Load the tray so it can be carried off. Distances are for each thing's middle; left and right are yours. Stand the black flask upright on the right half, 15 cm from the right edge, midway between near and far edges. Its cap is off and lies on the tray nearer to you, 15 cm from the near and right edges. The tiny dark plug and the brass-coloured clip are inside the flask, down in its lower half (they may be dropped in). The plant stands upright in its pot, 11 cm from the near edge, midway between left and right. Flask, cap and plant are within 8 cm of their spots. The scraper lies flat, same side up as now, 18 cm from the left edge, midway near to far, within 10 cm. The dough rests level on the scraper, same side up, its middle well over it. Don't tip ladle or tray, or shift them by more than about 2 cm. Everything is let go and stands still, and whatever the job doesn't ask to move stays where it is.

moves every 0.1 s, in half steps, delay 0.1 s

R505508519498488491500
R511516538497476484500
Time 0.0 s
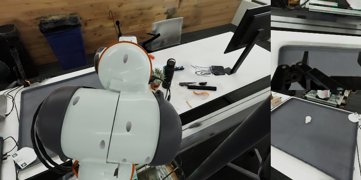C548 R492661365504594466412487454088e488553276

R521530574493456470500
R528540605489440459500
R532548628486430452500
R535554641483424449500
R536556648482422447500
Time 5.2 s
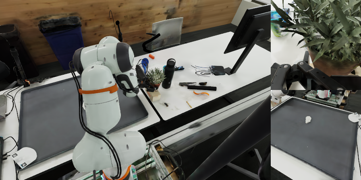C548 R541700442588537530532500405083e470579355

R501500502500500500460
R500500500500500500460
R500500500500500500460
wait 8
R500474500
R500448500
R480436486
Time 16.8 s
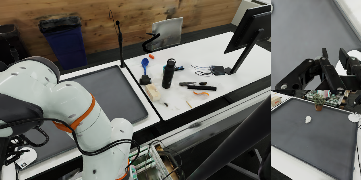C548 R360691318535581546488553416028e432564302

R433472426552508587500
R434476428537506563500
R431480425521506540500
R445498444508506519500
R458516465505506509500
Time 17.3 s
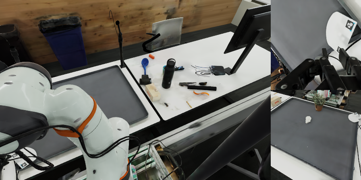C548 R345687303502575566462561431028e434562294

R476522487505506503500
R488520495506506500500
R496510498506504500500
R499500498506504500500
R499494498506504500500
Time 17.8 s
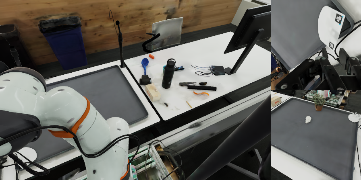C548 R341690300501576565460560431028e429565294

R500494500506504500500
R500496497
hold
hold
hold
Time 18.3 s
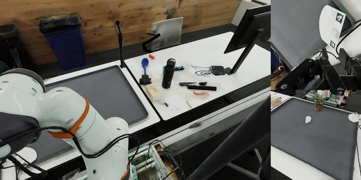C548 R341689300501574567459562433028e429566293

hold
hold
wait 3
R500522506
R499546511500502500500
R496572517
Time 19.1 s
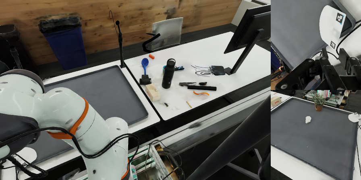C548 R341690300502574568459562433028e428567293

R490588519498504501500
R487592519
R486588517
R489570515
R493554514
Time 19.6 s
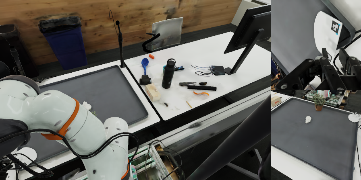C548 R342702304505573568458563435028e421572294

R497540515
R501532517
R504528517
R508530519
R508530519
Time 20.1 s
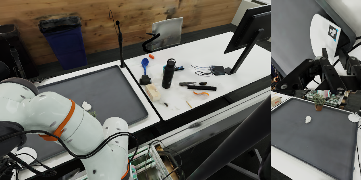C548 R342709307505573568458563435028e418575295

R508530519
R510522521495498504492
R512516524494498502492
R516502528496498501486
R518482524496498501491
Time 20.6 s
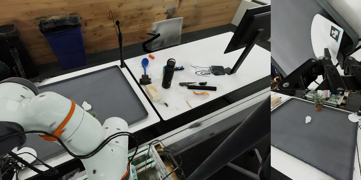C548 R343710309505573569457564436019e418575295

R519466523494498502487
R522454526494496502493
R529452528496496501491
R532456528494494500495
R533466524493494498500
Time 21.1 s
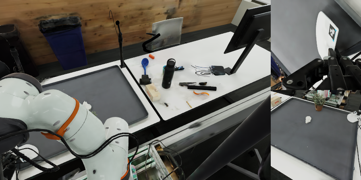C548 R344706313505572569455563437004e421572296

R531476521493494498500
R527484514493494498500
R522492508493494498499
R518496503492494496499
R515498503492494496499
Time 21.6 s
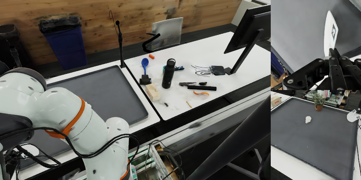C548 R346702316504572570455564437002e425569297

R514498501493494498499
R514498501493496498499
R514498501493496498499
R513498502
R510500499
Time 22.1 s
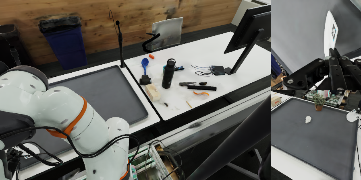C548 R347701317503573568457562435002e426568297

R506500498
R500500494
R496500495
R496500495
R496500498
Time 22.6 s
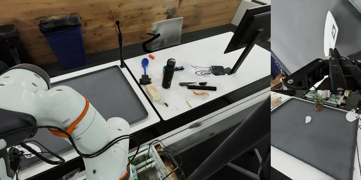C548 R349701317503574567457562434002e428567298

R496500498
R496500498
R496500498
R496500498
R496500498
R496500501
R497500503
R498500504
R498502504
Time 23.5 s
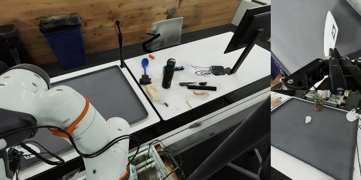C548 R348701316503574567457561434002e428566298

R498502504
R498502504
R511480522
R522458542
R527454595503506497499
R533454642507512496499
R535468675510518494499
R532482687512522490499
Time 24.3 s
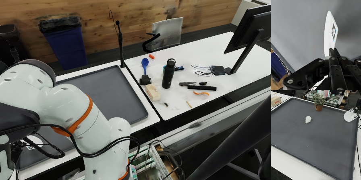C548 R350697330508573568455564437002e430565301

R522492688514520491499
R510498685514518491499
R501508672514516491499
R497512657514516491499
R494518626512514493499
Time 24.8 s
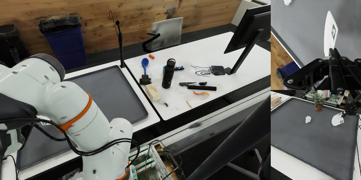C548 R356694362522568570451570448002e429567309

R489518598510510494499
R486526570509504495499
R486530551506500498499
R487536532
R488542520
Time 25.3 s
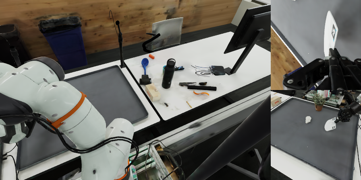C548 R357699381531564570450574455002e423574315

R489530512
R488520507504496502499
R488508507504496505499
R488502507504496505499
R488498507504496505499
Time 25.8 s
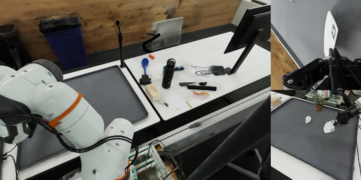C548 R357704383532564570451575455002e420578317

R490500506504496505499
R491500505504498505499
R494502502
R496504498
R497502497
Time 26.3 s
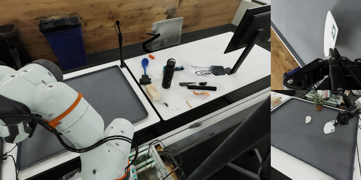C548 R355703384530563572451575455002e420578317

hold
hold
hold
hold
hold
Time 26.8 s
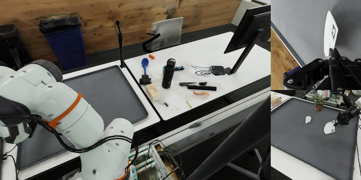C548 R355704383530563572450574455002e420578317

hold
R503506500500500500514
R503512500500500500510
R496526495500500500517
R492536491500500500507
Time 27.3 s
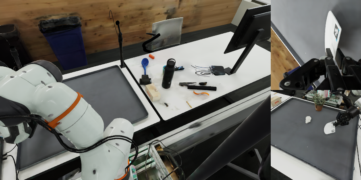C548 R355704383530563572450575456014e419578317

R485544489500500500506
R483548489
R477536488
R475522489
R467508483
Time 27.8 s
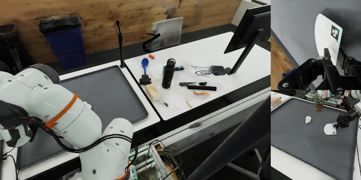C548 R354711381530563572451575455021e416582317

R461500475
R463486471
R466478469
R481458474
R491442484499504496500
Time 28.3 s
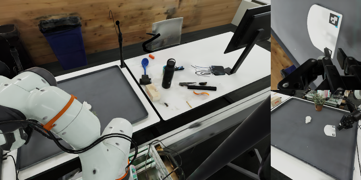C548 R346710377527563573450574455021e414584315

R502450490498504494500
R510462494495504494500
R514474491495504494500
R516484491494502492500
R516488491495502491500
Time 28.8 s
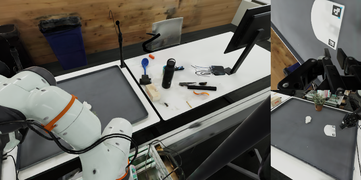C548 R344704377527562574448574457021e415582314

R516490491495502491500
R514490491495502494500
R508492494
R506496498
R506500500
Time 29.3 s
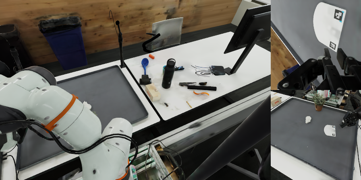C548 R345703375530562572451575456021e415581314

R506502500
R506504500
R502502499
hold
hold
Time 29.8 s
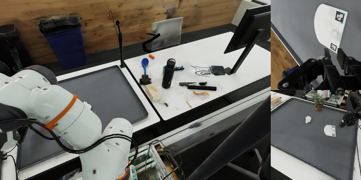C548 R347703375530563572451575455021e417580314

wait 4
R515486508
R531470515
R567468530488498505540
R594472544475496511540
R630482558453494519540
R656486564437492524540
R673486566433492525537
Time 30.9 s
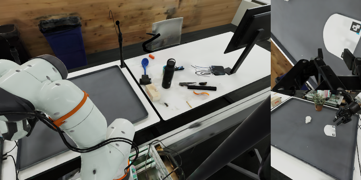C548 R359701382526574562448565445048e428572317

R678482562434490527527
R655486547443490525518
R628490534450490521508
R604496527454490520500
R590500526456490519500
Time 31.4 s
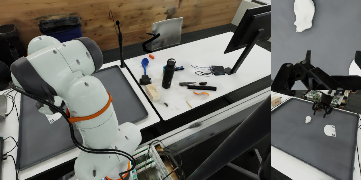C548 R390699394512595527442529424080e451560322

R584502531456490519500
R583504537459492519500
R582522538472492513500
R576536538482494507500
R543550526491496502500
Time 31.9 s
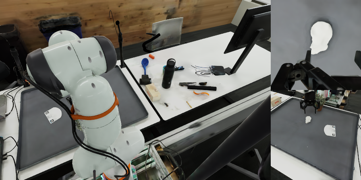C548 R409701400501600503443503418080e458559325

R514560514496496501500
R494548508
R488532510
R488518513
R489510515
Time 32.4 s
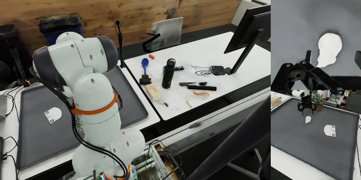C548 R414708401501600499444500417080e459561330

R487506516
R489506515
R490508513
R492508512
R492506509
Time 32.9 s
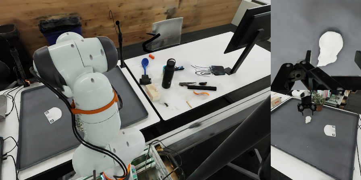C548 R413708402500600500444500417080e458562331

R495504507
hold
hold
R503498500
R504498499
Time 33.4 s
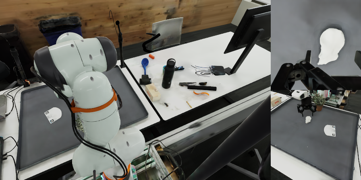C548 R412709403500600500445500417080e458563332

R504498499
R504498499
R504498499
R503498497
R503498497
R503498497
R503498497
R503498497
R503498497
R502498496
R502498496
R500504497
R502510499500502500500
R500512500
R498518501
R497522503500504500500
R494526502
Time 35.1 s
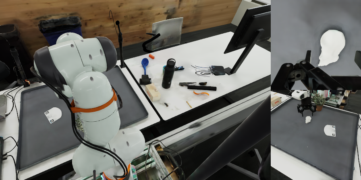C548 R413709403500600500445500417080e458563332

R494528505
R492530506501506502500
R491528508501508502500
R491530508501508502500
R489530509501508502500
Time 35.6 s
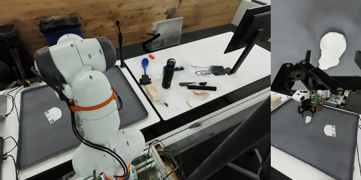C548 R413712402501600499444500417080e457564334

R489528509501506502500
R489528509501506502500
R491530511500506500500
R491528511500506500500
R489530512503506500500
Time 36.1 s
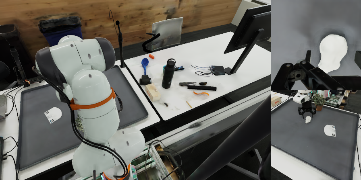C548 R413716402501600499444499417080e456565336

R488530513503506500500
R488526513501506502500
R489526512501506502500
R490526513501506502500
R490528513501506502500
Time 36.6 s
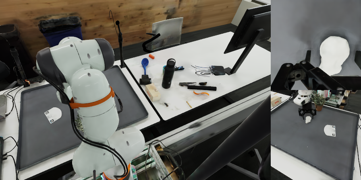C548 R413718402501600499444500417080e455567337

R489528512
R489530512
R489530512
R489522512501506502460
R500500500500500500460
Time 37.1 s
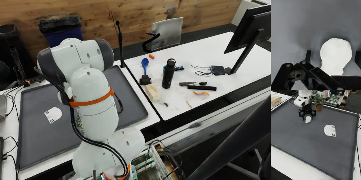C548 R413721402501600499444500417079e454568339

R500500500500500500460
R502502496500500500460
R507502496500502500460
R509504498500504500460
R509504498500502500460
